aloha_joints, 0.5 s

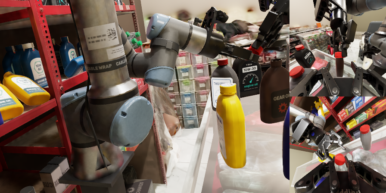R joints -50 -85 -122 -53 136 -26, 298 -57 250, -38 63 -68, 81 -13 -57, 39. L joints -114 -88 -152 28 58 18, 283 -34 226, 45 -78 -44, -87 -50 0, 75. Camera -555 -6 380, 89 35 -28, 32 -93 -16
[-1.984, -1.539, -2.648, 0.494, 1.010, 0.315, 0.85, -0.868, -1.487, -2.131, -0.925, 2.378, -0.446, 0.44]

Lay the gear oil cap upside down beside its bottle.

[-1.959, -1.459, -2.653, 0.426, 0.981, 0.317, 0.78, -0.892, -1.521, -2.163, -0.853, 2.485, -0.232, 0.27]
